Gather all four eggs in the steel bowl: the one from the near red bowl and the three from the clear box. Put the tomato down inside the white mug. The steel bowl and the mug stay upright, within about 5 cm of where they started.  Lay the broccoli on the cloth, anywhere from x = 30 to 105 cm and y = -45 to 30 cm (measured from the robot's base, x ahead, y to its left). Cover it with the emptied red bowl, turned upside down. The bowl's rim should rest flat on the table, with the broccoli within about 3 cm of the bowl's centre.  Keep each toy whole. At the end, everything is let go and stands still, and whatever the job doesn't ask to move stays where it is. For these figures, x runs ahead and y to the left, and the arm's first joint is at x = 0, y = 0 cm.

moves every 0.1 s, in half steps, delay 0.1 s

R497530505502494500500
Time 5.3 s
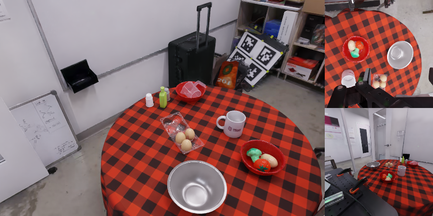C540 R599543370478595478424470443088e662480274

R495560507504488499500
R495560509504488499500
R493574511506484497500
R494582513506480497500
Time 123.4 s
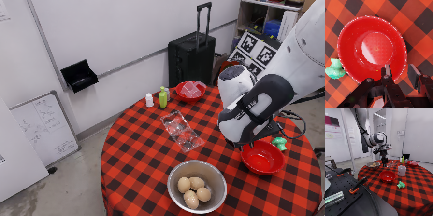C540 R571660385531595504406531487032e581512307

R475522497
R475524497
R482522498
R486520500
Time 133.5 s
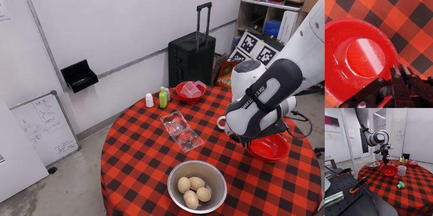C540 R572656388513599502401513489007e591505313

R505404493490496562493
R507406495492496560493
R510412501496496557493
R512420502495494555493
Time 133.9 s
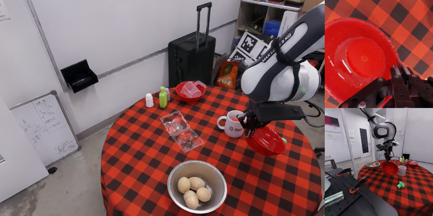C540 R572645391483598497402483490007e608495320

R516426500495494555493
R516430502495494555493
R519432505495494555493
R519434507495496555493
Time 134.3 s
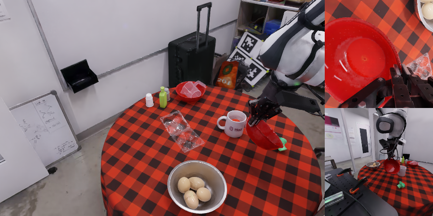C540 R575636395458590494410457491007e620491322

R522436513496496557493
R521438519498496557493
R525442523498498557493
R528448526500498557493
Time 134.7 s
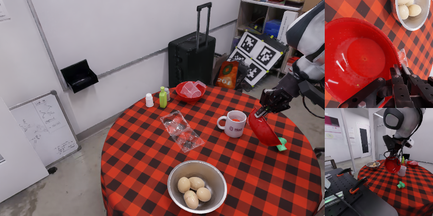C540 R579628397435575490425434493007e628490325

R534462530499500555493
R537480531499500555493
R541506533497500555493
R545528532497500555493
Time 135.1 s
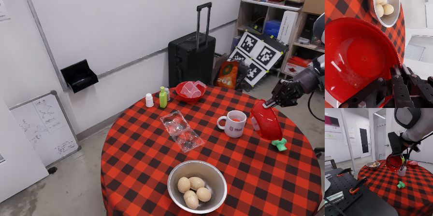C540 R585621400417554488446416495007e635494332

R549554532497500555493
R553570531497500555493
R553580531499500553493
R552586529499502553493
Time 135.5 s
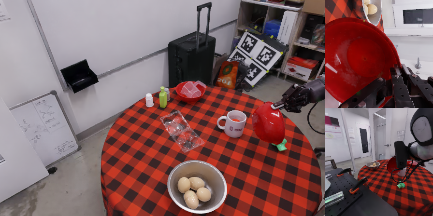C540 R594628402406530486470405499007e642507346

R536568527502502542493
R532562526501502540493
R526552525503500536493
R523544523503500534493
